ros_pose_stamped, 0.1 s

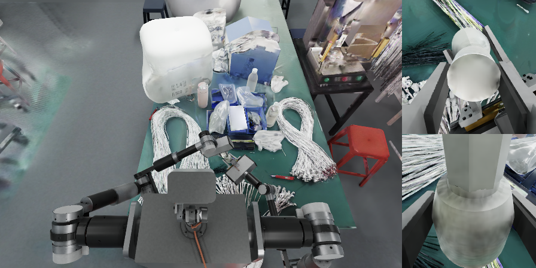R 477 -168 105, 77 51 -38, 62 -73 29, 43. L 465 -141 173, 18 -37 -91, 16 -90 40, 30. Camera -147 -21 1301, 55 0 -84, 1 -100 0
right_pose: {position: {x: 0.4765, y: -0.1683, z: 0.1046}, orientation: {x: -0.748, y: -0.362, z: -0.552, w: 0.072}}
right_gripper: {position: 0.0433}
left_pose: {position: {x: 0.4652, y: -0.1407, z: 0.1729}, orientation: {x: 0.973, y: 0.098, z: 0.071, w: 0.197}}
left_gripper: {position: 0.0295}

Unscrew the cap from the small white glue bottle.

right_pose: {position: {x: 0.4774, y: -0.1826, z: 0.1014}, orientation: {x: -0.750, y: -0.359, z: -0.551, w: 0.076}}
right_gripper: {position: 0.0321}
left_pose: {position: {x: 0.4649, y: -0.1480, z: 0.1715}, orientation: {x: 0.967, y: 0.095, z: 0.066, w: 0.227}}
left_gripper: {position: 0.0237}
